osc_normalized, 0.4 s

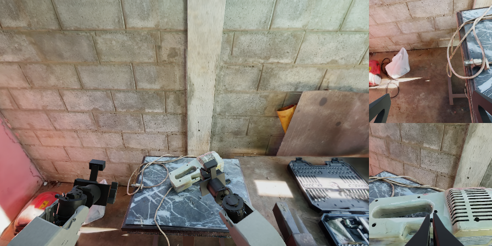R 650 -5 116, 89 39 -21, 42 -91 7, 4. L 560 366 139, 76 8 -64, -3 -99 -17, 89. Base. Camera 154 60 708, 82 1 -58, 1 -100 -1

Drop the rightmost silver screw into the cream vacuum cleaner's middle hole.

[0.121, -0.011, -0.090, -0.017, 0.024, -0.029, 0.97, 0.000, 0.000, 0.000, 0.000, 0.000, 0.000, -0.98, 0.000, 0.000, 0.000]
